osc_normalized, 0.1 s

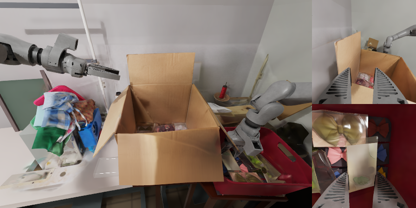R 462 -342 55, 6 14 -99, 2 99 14, 75. L 564 198 469, 26 -90 -35, -95 -30 7, 68. Base. Camera 49 27 653, 84 0 -54, 0 -100 -1

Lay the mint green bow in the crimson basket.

[0.000, 0.000, 0.000, 0.000, 0.000, 0.000, -0.21, 0.000, 0.000, 0.000, 0.000, 0.000, 0.000, -0.14, 0.000, 0.000, 0.000]
